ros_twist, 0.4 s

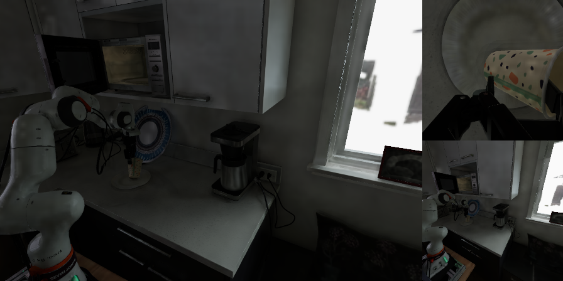R 592 259 120, -9 -3 -100, 87 49 -9, 57. Camera -235 -739 710, 82 45 -36, 47 -88 -2

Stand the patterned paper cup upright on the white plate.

twist: {linear: {x: 0.001, y: -0.001, z: -0.001}, angular: {x: -0.01, y: -0.01, z: -0.01}}
gripper: {position: 0.056}
